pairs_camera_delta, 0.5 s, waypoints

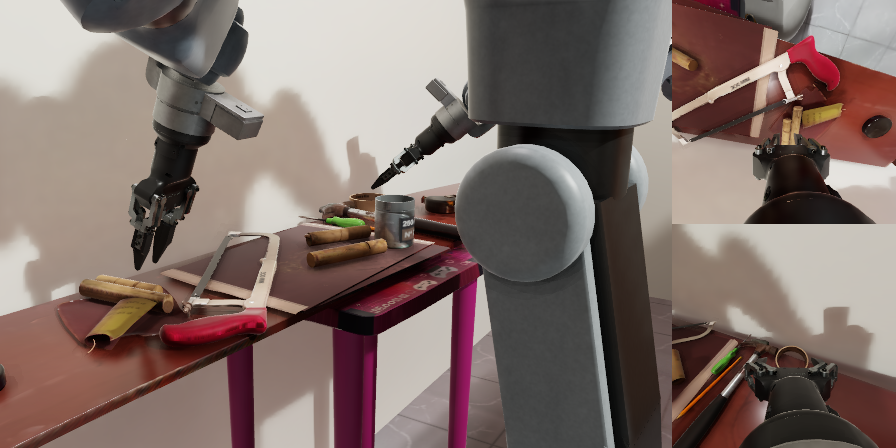R 88 -84 1381, -72 60 35, 28 -22 94, 101. L -245 45 842, -33 87 37, -40 22 -89, 33. Camera 296, 0 -97 -24

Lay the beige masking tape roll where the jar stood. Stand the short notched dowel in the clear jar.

R: position x=+0 y=-2 z=+7 rotation rx=+0.2 ry=+0.6 rz=-0.2 grip=-1 | L: position x=+3 y=-2 z=+7 rotation rx=+0.0 ry=+1.3 rz=+0.7 grip=-1
